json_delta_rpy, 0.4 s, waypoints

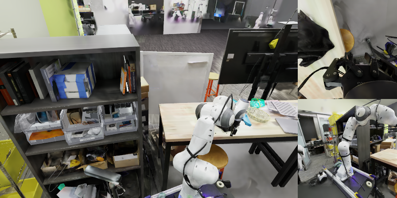R 272 -593 106, 5 1 -100, -83 56 -3, 70. Camera -451 469 1129, 78 -32 -54, -37 -93 0

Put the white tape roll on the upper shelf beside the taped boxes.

{"arm": {"position": {"x": -177.8, "y": 56.9, "z": -37.0}, "rotation": {"roll": 12.0, "pitch": -8.1, "yaw": -21.1}, "grip": 0.78}}
